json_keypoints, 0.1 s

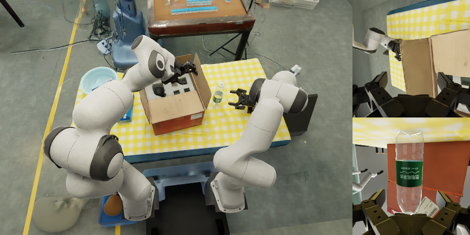R 506 -349 113, 30 95 -1, -95 30 0, 85. L 443 -64 409, 4 -64 -76, -1 76 -64, 85. Camera -194 36 1192, 48 -2 -88, -8 -100 -1
{"right": {"points": [470.2, -463.7, 114.8, 556.3, -365.0, 113.2, 456.3, -333.4, 113.4]}, "left": {"points": [437.4, 13.5, 500.7, 442.0, -23.7, 375.2, 443.1, -103.8, 442.8]}}

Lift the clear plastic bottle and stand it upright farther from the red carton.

{"right": {"points": [487.8, -416.8, 115.3, 575.7, -319.7, 115.2, 476.1, -286.4, 115.4]}, "left": {"points": [437.5, 13.4, 500.8, 441.9, -23.6, 375.2, 443.2, -103.9, 442.8]}}
